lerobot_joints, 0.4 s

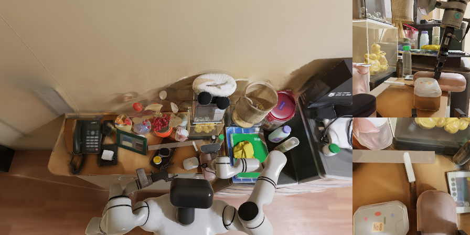R joints 54 82 -137 -124 -122 -90 260, 260 -137 54, 21 5 -98, 21 -98 0, 61. L joints 18 -106 113 71 53 65 -51, 219 63 34, 42 -89 -18, -90 -43 0, 64. Camera 23 34 1190, 42 2 -91, 5 -100 0
{"right_j1.pos": 54.2, "right_j2.pos": 81.9, "right_j3.pos": -137.3, "right_j4.pos": -124.1, "right_j5.pos": -122.5, "right_j6.pos": -90.2, "right_j7.pos": 259.5, "right_grip.pos": 95, "left_j1.pos": 18.1, "left_j2.pos": -106.3, "left_j3.pos": 112.8, "left_j4.pos": 71.4, "left_j5.pos": 53.4, "left_j6.pos": 65.1, "left_j7.pos": -51.3, "left_grip.pos": 100}

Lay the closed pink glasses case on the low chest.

{"right_j1.pos": 54.1, "right_j2.pos": 81.9, "right_j3.pos": -137.2, "right_j4.pos": -124.3, "right_j5.pos": -122.2, "right_j6.pos": -89.9, "right_j7.pos": 259.5, "right_grip.pos": 90, "left_j1.pos": 18.1, "left_j2.pos": -106.3, "left_j3.pos": 112.8, "left_j4.pos": 71.4, "left_j5.pos": 53.4, "left_j6.pos": 65.1, "left_j7.pos": -51.3, "left_grip.pos": 99}
